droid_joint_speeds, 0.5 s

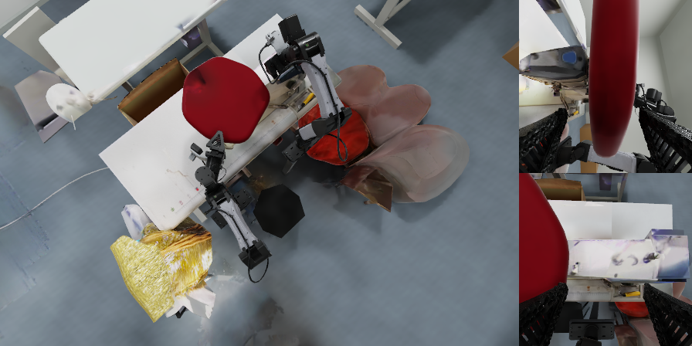R joints -14 77 99 -85 -6 -13, 272 -281 317, 47 -2 -88, -1 -100 1, 94. L joints -9 28 19 6 44 -82, 212 75 261, 59 -81 -5, -4 -9 99, 94. Camera -105 166 1175, 12 -12 -99, -67 -74 1

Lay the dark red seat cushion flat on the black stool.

[0.00, 0.00, 0.00, 0.00, 0.00, 0.00, 0.00, -0.22, 0.22, 0.03, 0.18, -0.22, 0.00, 0.00]
